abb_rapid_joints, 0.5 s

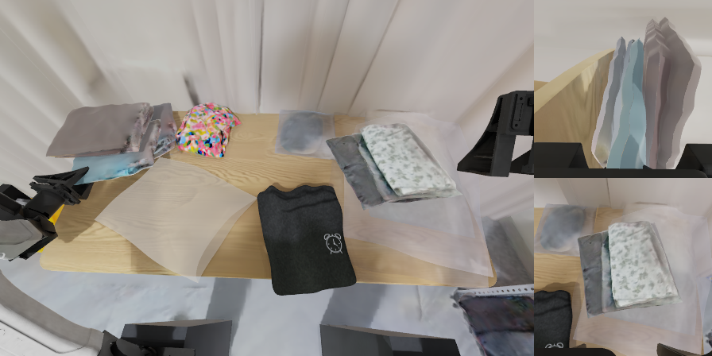R joints 0 78 97 -68 0 0, 303 -290 302, 65 1 -76, 0 -100 0, 73. L joints 53 136 69 52 58 -78, 424 571 57, 98 -11 -14, 14 1 99, 29. Camera 98 46 571, 54 2 -84, 4 -100 0
T_ROB_R: MoveAbsJ [-0.3,78.2,97.1,-68.5,-0.3,-0.2], vmax, fine, tool0;
T_ROB_R: g_MoveTo 73.5;
T_ROB_L: MoveAbsJ [52.7,136.4,68.7,52.2,57.8,-78.3], vmax, fine, tool0;
T_ROB_L: g_MoveTo 28.7;

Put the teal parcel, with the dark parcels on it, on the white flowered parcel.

T_ROB_L: MoveAbsJ [52.6,140.3,68.9,64.4,58.7,-85.2], vmax, fine, tool0;
T_ROB_L: g_MoveTo 0.0;
